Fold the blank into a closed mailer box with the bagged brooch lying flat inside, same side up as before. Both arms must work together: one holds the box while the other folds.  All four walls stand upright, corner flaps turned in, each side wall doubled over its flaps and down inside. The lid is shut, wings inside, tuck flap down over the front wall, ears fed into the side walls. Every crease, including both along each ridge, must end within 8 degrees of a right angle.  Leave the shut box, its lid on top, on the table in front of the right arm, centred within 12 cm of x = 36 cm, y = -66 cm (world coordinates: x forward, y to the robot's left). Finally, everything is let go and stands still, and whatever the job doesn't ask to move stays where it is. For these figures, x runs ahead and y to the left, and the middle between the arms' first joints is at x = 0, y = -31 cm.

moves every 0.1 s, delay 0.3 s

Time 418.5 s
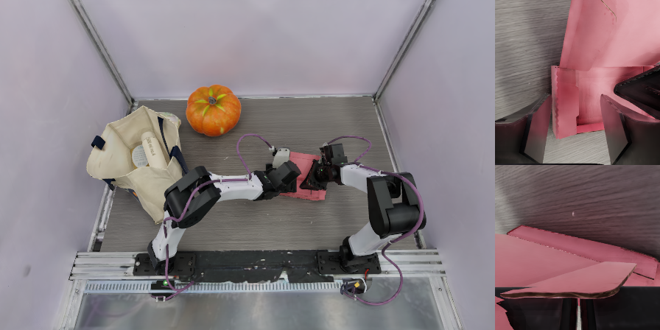C560 R551733365459584536584550479000 L536729367531570564595475482057

R507509492495501496500 L502496501502500505500
R507509492495501496500 L502496501502500504500
R507509492495501496500 L502496501502500503500
R507509492495501496500 L502496501501500503500
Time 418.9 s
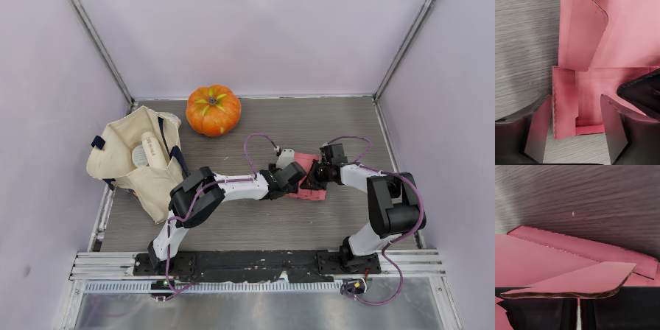C560 R551733365459584536584550479000 L536730367524572565597483482057

R507509492495501496500 L502496501
R507509492495501496500 L501496501
R507509492495501496500 L501496501
R507509492495501496500 L501496502
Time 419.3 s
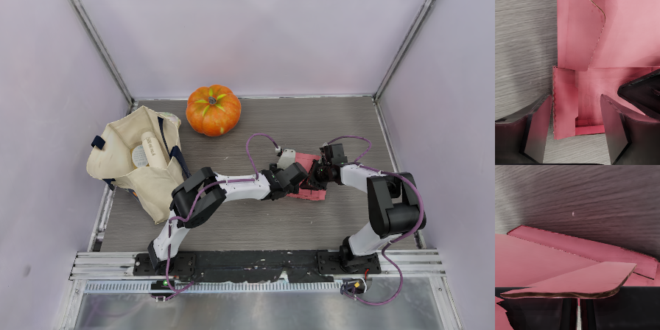C560 R551733365459584536584550479000 L536730367522572566597486482057

R507509492495501496500 L501497501
R507509492495501496500 L501497502
R507509492495501496500 L501498501
R507509492495501496500 L501498501
